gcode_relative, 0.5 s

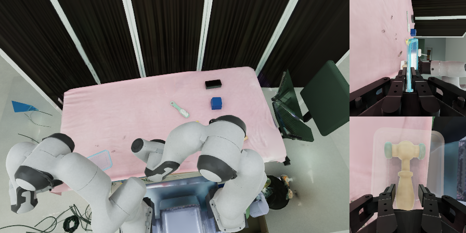R 230 82 46, -3 -27 -96, -100 -7 5, 39. L 235 513 113, 30 -94 -16, 5 -16 99, 7. Camera -114 18 1243, 48 -3 -88, -11 -99 -2

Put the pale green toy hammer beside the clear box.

T1 G91 G1 X0.3 Y0.4 Z0.4 A-0.1 B0.2 C0.1 S0.0
T2 G91 G1 X0.0 Y0.0 Z0.0 A0.0 B0.0 C0.0 S0.0
